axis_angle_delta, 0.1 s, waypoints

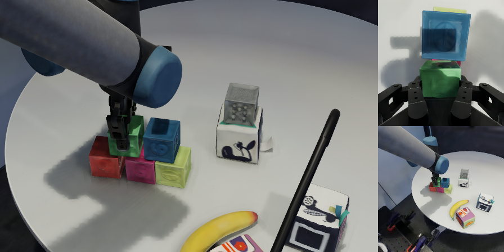R 574 93 88, 0 0 -100, -90 -44 0, 46. Camera 5 -408 750, 64 41 -65, 54 -84 0

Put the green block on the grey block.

position: 0.0 0.0 5.0; rotation: 0.97 0.15 -0.20 0.3; gripper: 0.6
